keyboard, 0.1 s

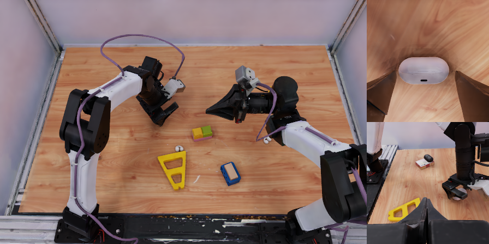R 56 700 446, -100 -2 2, 2 3 100, 0. L -125 921 572, 27 95 16, 54 -1 -84, 86. Camera 943, -2 86 50, 100 3 0

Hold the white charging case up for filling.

L> x1
